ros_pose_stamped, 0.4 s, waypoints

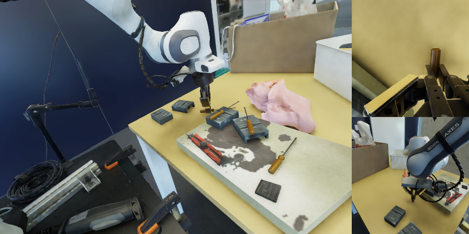R 686 117 33, 0 -2 -100, 71 70 -1, 13. Camera 294 -361 377, 39 78 -49, 81 -55 -22
pose: {position: {x: 0.6856, y: 0.1167, z: 0.0330}, orientation: {x: 0.388, y: 0.922, z: -0.007, w: 0.004}}
gripper: {position: 0.0133}

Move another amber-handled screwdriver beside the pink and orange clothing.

pose: {position: {x: 0.6871, y: 0.1187, z: 0.0169}, orientation: {x: 0.391, y: 0.920, z: -0.002, w: 0.001}}
gripper: {position: 0.0000}
